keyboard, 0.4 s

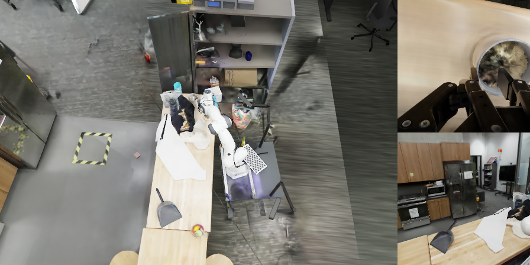R 77 2706 1645, 2 100 -9, 10 -9 -99, 30. Camera 2787, -1 89 46, 100 1 0

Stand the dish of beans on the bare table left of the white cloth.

> f14
